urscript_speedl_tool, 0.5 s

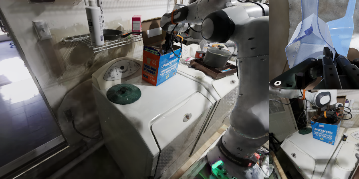R 256 370 1046, -9 97 22, -74 8 -67, 2. Camera 562, 1 58 81, 100 -1 0

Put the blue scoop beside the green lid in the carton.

speedl(in_tool([0.006, 0.003, 0.025, 0.00, 0.00, 0.00]), a=5)
rq_move(255)
